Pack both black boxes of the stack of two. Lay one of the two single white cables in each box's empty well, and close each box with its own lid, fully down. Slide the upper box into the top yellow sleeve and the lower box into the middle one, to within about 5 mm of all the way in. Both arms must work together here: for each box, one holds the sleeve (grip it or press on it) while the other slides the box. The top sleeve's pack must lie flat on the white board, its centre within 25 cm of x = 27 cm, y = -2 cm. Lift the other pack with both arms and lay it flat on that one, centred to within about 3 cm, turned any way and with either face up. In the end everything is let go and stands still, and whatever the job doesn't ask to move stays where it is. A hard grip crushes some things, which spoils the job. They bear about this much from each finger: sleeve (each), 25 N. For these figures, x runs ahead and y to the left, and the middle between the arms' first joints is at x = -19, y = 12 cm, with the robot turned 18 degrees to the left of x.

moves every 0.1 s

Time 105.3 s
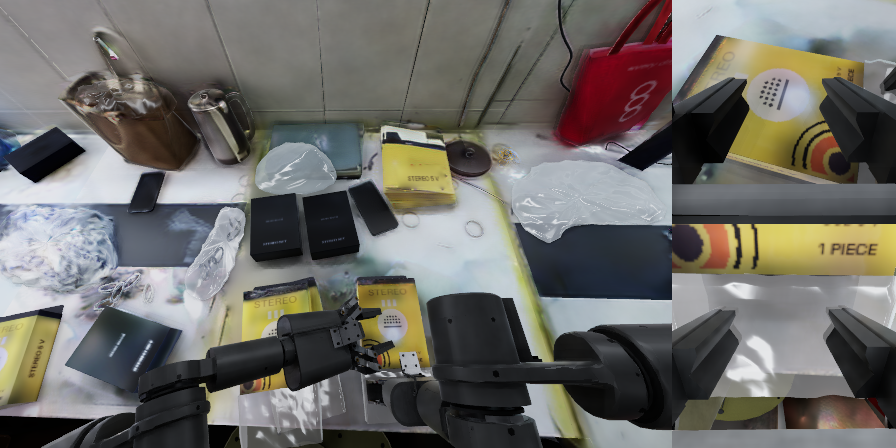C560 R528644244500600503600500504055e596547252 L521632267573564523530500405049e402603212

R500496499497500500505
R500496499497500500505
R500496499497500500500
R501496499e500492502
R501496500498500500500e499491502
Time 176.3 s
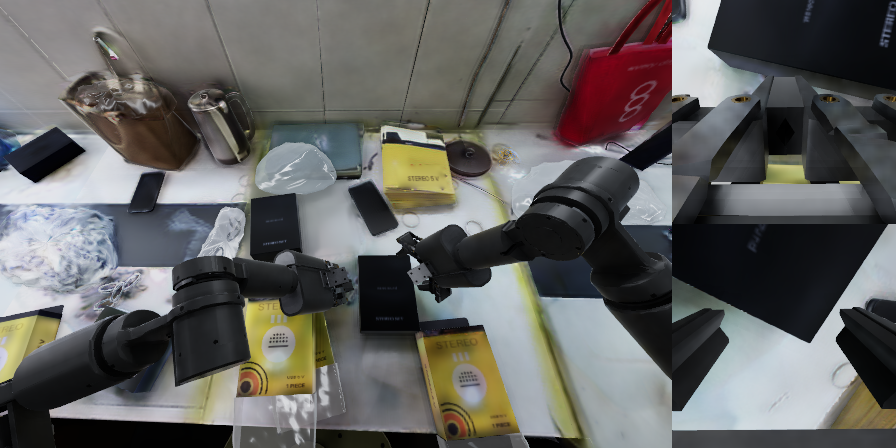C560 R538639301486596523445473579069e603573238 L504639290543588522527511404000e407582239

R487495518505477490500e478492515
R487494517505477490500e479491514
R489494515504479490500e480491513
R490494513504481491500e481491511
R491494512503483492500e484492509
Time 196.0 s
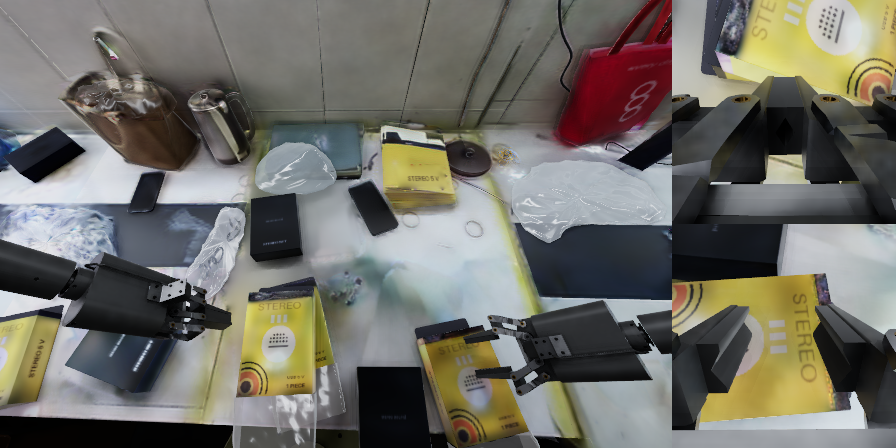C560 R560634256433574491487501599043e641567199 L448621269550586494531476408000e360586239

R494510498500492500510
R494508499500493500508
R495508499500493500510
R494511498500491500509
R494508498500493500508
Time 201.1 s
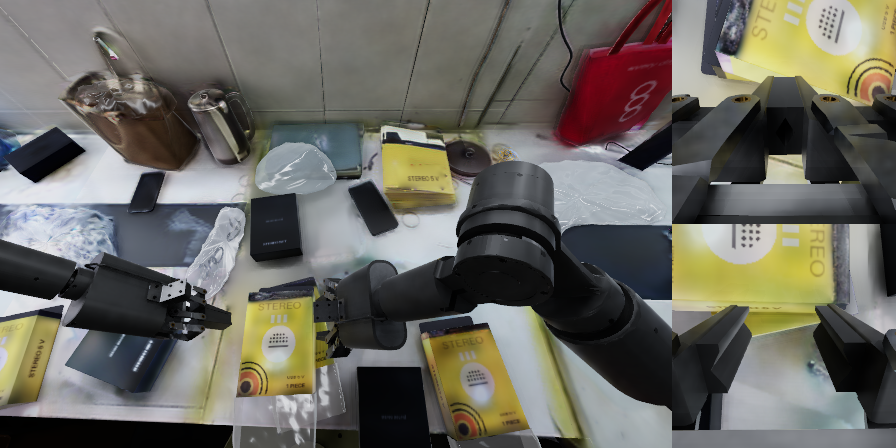C560 R491620271458590506495491599042e587572244 L448621269550586494531476408000e360586239

R494495502e493496504
hold
hold
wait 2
R501506501500500501500 L499503501499499499500
R503511501499499502500 L498507502
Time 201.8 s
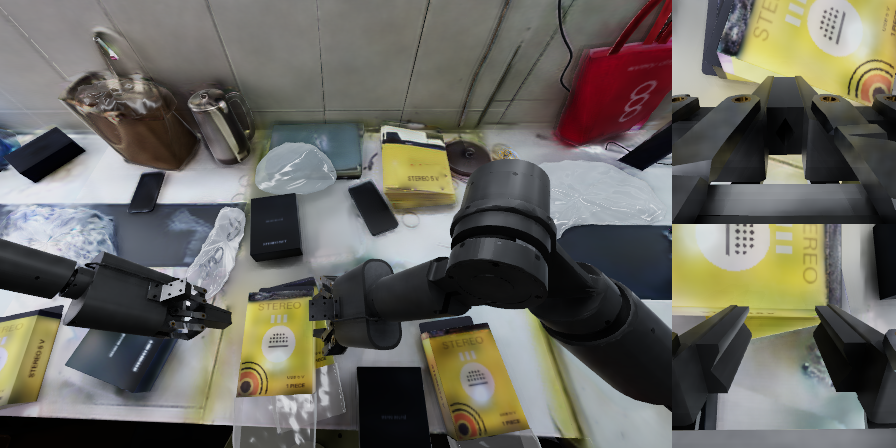C560 R490621272458590508495489599042e586572244 L448621269551586494532475408000e359587239

R505514501499499502500 L498508503
R505514502500499502500 L498509502
R502514501 L499511501
R500514500 L500513501
R499513500 L501514500
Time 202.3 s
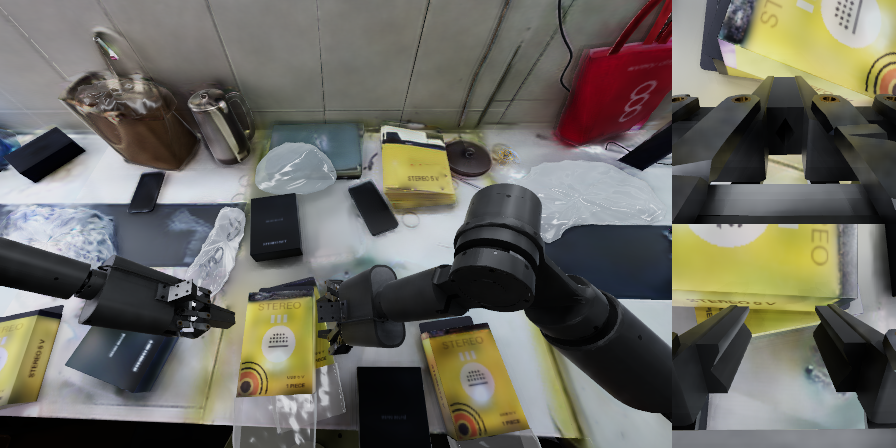C560 R491628272455589506493489599042e590576241 L448627270551586494532475409000e358589237

R499513499 L501514500
R499513499 L501515500
R499514500 L501515500
R499514500 L501514500
R499513500 L501513500
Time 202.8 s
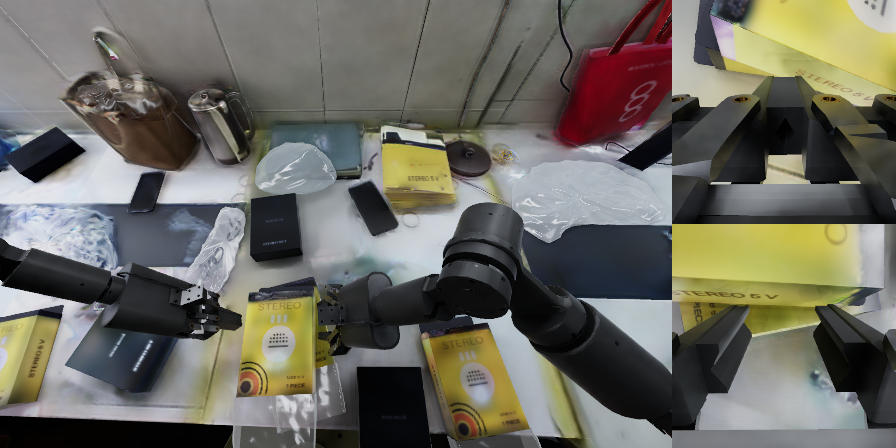C560 R491635272455589507493489599042e590579238 L449634270551586494532475409000e358591234

R497507500 L503508500e497499500
R495502499 L505502500e499497503
R493500499 L506500501
R493500499 L506500501
R494500499 L505500500
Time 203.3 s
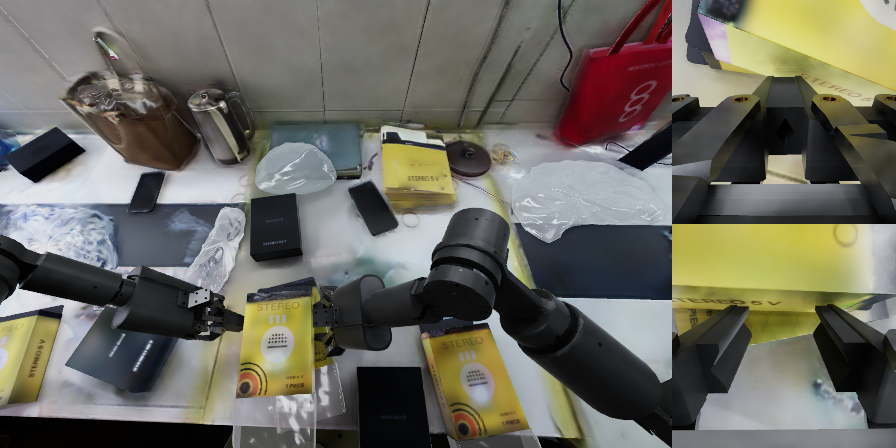C560 R489636272456589507493489599043e588579238 L450637270550586494532475409000e358591234

R495500500 L505500500
R497494500 L503494500
R498487499 L502487501
R499489499 L501489501
R504495502500500500500 L506495503
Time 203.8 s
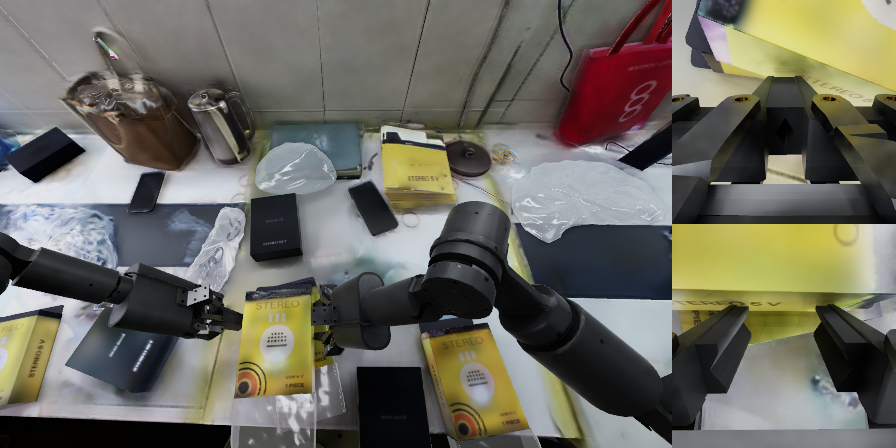C560 R489634272457590507494490599043e587578239 L451634270549587494532475409000e360590236

R510498504500501498500 L512499505
R512499504 L515499506
R512499504500501498500 L514499506
R513499504500501497500 L514499506500501500500e508493510
R508499503 L510499504e505493508
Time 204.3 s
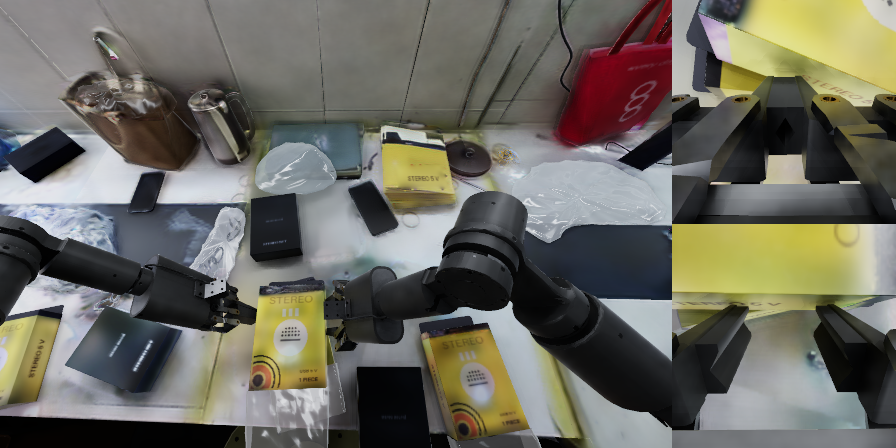C560 R495634274461592507496491599043e589576240 L457634273549587493532475408000e365588239

R508499503501500499500 L510498505
R510499503501501498500 L513499506
R512499504500501497500 L514499506501501500500
R512499505 L514499506
R512499505500500498500 L515499506500501499500
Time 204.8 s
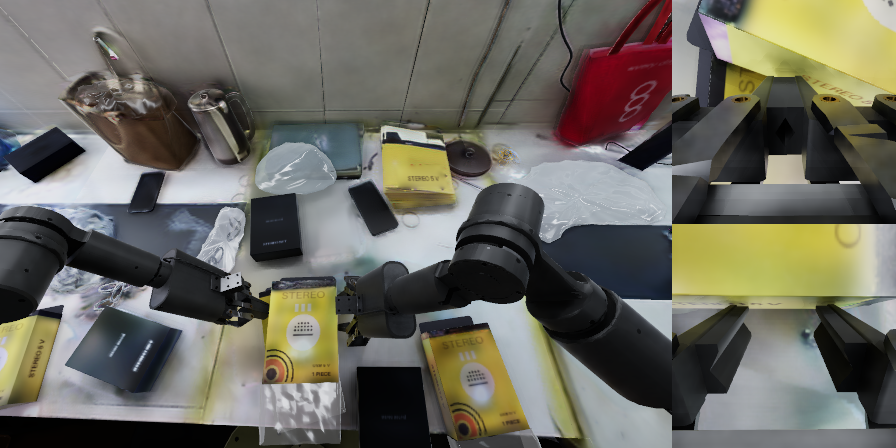C560 R502634276465593508498490600043e592575241 L463634276549587493531476408000e370586242

R508500503 L511499504
R508499502501501499500 L510499504
R510499503501501498500 L512499505500501500500
R512500504 L514498506
R512499505500501499500 L515498506500501500500
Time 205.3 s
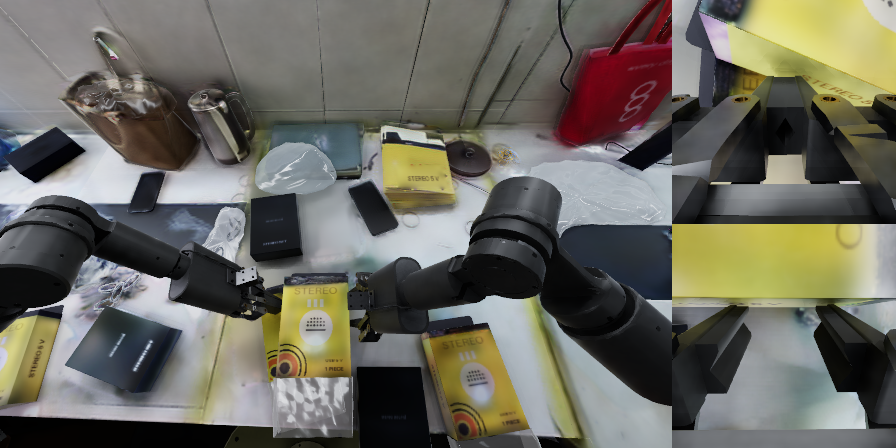C560 R508634278468594509499490599043e595573241 L469634278549587492529475408000e375584244

R512499505500501498500 L515499506
R508499503 L511499504
R508499503 L510499504500501499500
R511500504500501499500 L513499505
R512500504 L514498506500501500500
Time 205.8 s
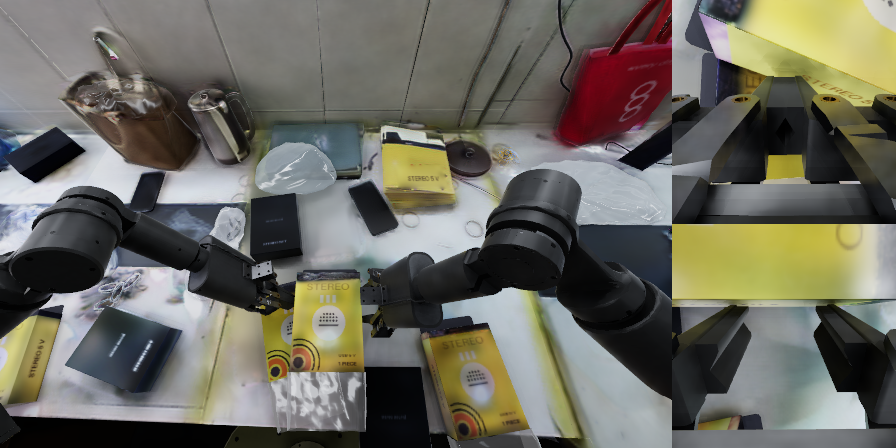C560 R514634280471595510501490599043e598572241 L475634280549587491528475407000e381581247

R512499504500501498500 L514499506
R512499504 L515498506500501499500
R508499503 L511499504
R508500502500500503500 L511499503
R511500502500500507500 L513499503500501500500
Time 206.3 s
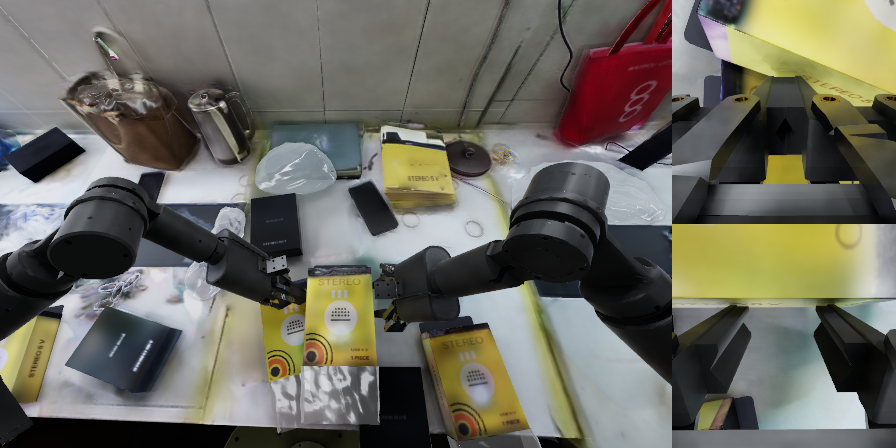C560 R519633282470595510501489599043e603571239 L481634283549587491527475407000e386578248

R514501502500501508500 L516498503
R513501502500501508500 L515498502500501500500
R512501501500500508500 L515499502501502499500e508489506
R513501501500501508500 L515499503e507489507
R513500501500501508500 L515499503
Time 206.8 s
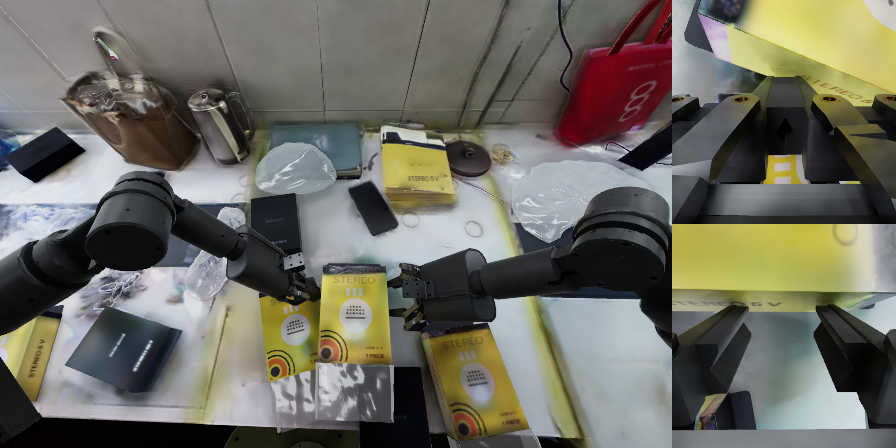C560 R526633282457590511503489599043e615573229 L488634284549587490525476406000e392574251

R513500501500500508500 L515499502500501500500
R513501501499500508500 L515499502
R513501502499501508500 L516498503
R513500502500501508500 L516498503500501499500
R512500501500501508500 L516498503
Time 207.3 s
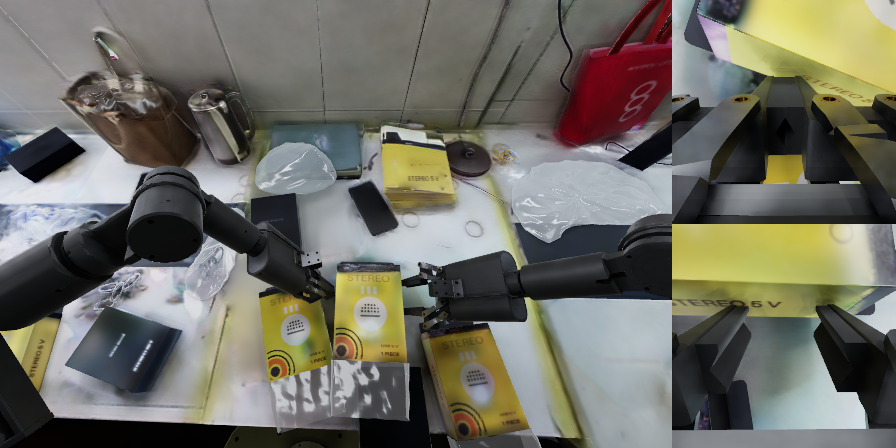C560 R533634283445583511504490599043e624573220 L495634285548587489523476406000e399570251

R511505500500501504500 L514503501502501499500e507493502
R510509500499501500500 L512508501504501499500e502500500
R508510501500500498500 L510510501504500499500
R508510501 L510510501504500499500
R508510500500500498500 L511510500505500499500
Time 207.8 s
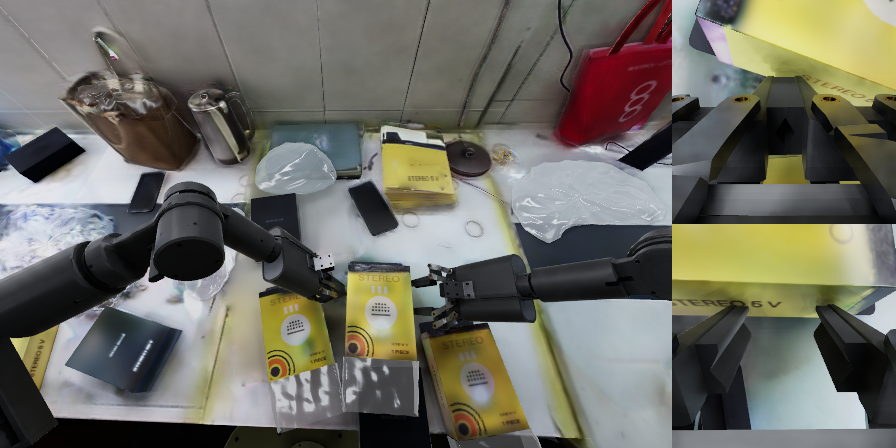C560 R539638284445583512506489599043e627574217 L501638287549587495522483404000e401570251

R507510500 L511509500505500498500
R508510501500500498500 L510509501504500498500
R508510501500501498500 L510509501504500499500
R508510501500500498500 L511510500505500499500
R508510500500500498500 L511510500505500499500e507514488
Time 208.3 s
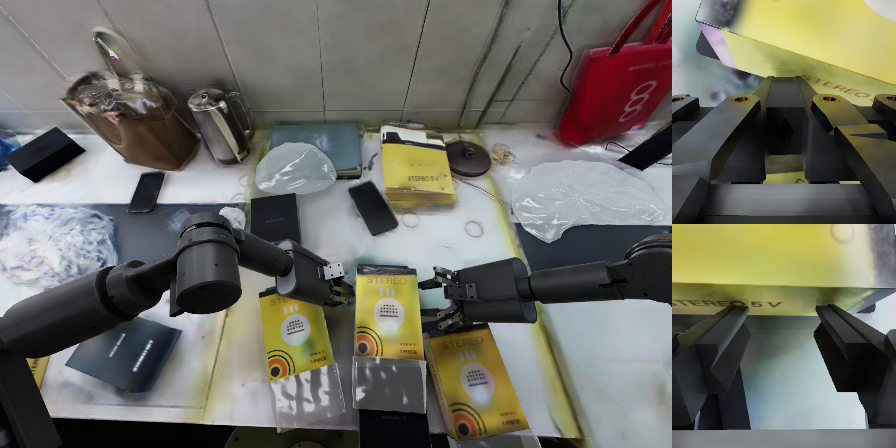C560 R544644284449585512506489599043e627574216 L505644287551586503521491403000e402574247

R508510500500500498500 L511510500505500498500e508514487
R508510501500500498500 L510509500504500498500
R504508499499501493500 L506508499
R501506498499502488500 L503506498
R499504498501500486500 L501506498
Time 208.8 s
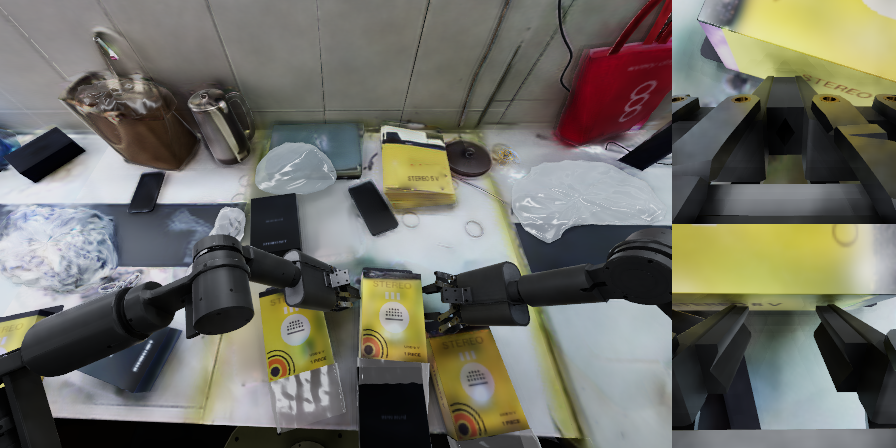C560 R547649283461591511507491599043e624574219 L508648287553585507521495402000e403579243

R498505498501500486500 L501507498e504507492
R498505498500500486500 L501507497e505507492
R498504498500500486500 L501507496
R504501499500500492500 L495504499
R510500499 L489500500
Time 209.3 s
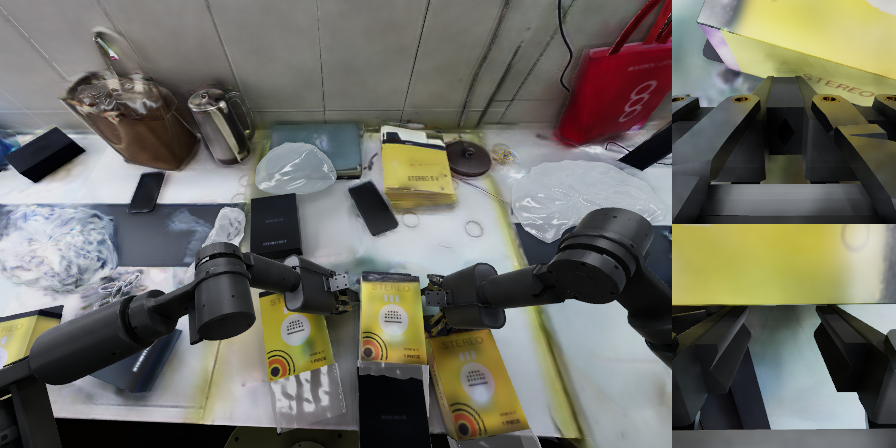C560 R547650282480597511506490599043e617574227 L508650286553584507521495402000e403581241

R510500500 L489500500
R505494500 L494495500
R501488500 L498489500
R500486500 L500485500
R500486500 L500485500
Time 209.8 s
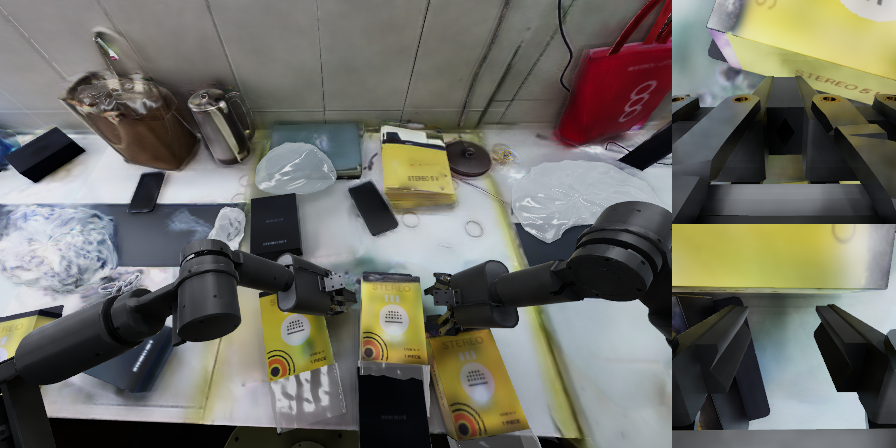C560 R549646282480597511505490599043e619572227 L506646285553584506520494402000e401582242

R500486500 L500486500e503498500
R500486500 L500486501e503498501
R500490500 L500490500
R500490500 L500489500500500500540
R501487500 L500487500500500500540
